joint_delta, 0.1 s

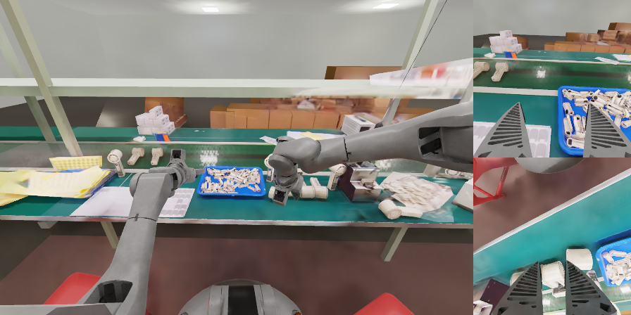R joints 6 -39 -114 -100 -36 -15 71, 393 -210 93, 50 -29 -82, 50 86 0, 46. L joints 68 0 0 -101 -1 54 -1, 513 221 145, 90 -2 -44, -2 -100 2, 119. Base. Camera -241 26 605, 89 -2 -46, -2 -100 0

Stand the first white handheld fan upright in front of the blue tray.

R500500500500500500500501 L500500500500500500500499 B510501502
